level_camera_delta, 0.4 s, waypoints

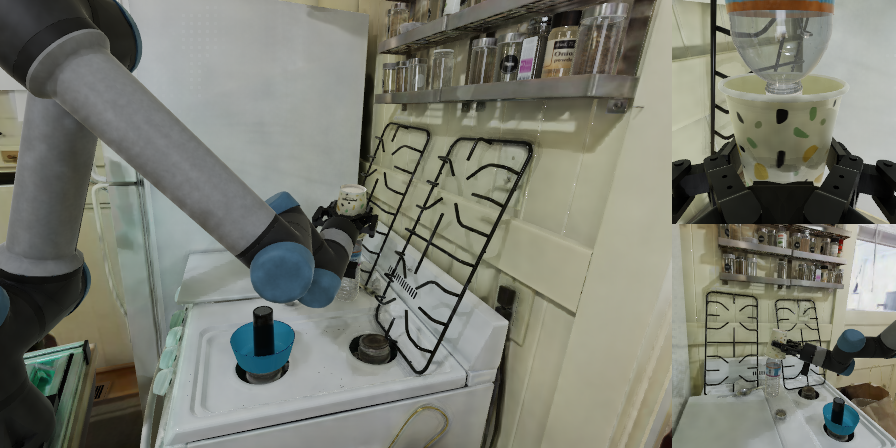R 47 214 788, 24 -23 94, -97 -4 23, 70. Camera 478, 1 31 95, 100 -5 0

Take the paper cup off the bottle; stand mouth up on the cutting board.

R498453487484516436500
